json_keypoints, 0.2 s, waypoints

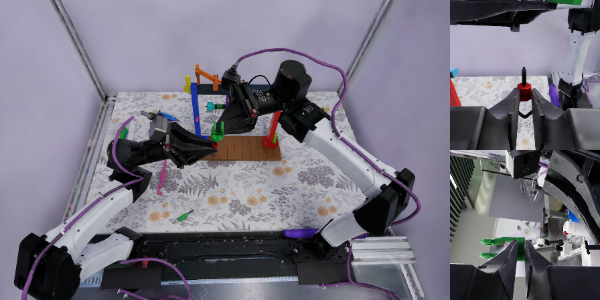R 160 35 468, -31 95 3, 12 8 -99, 10. L 172 53 381, 3 -95 30, -100 -5 -5, 14. Camera -199 42 899, 57 -4 -82, -3 -100 2
{"right": {"points": [198.0, -79.4, 463.7, 158.5, 33.4, 482.3, 162.2, 35.6, 452.9]}, "left": {"points": [168.0, 167.3, 345.1, 154.5, 52.2, 380.6, 188.6, 53.8, 382.1]}}

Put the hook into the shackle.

{"right": {"points": [198.0, -79.3, 463.3, 159.9, 34.1, 477.1, 162.4, 35.5, 457.3]}, "left": {"points": [152.3, 164.7, 367.9, 139.2, 51.7, 407.4, 159.2, 51.8, 409.3]}}
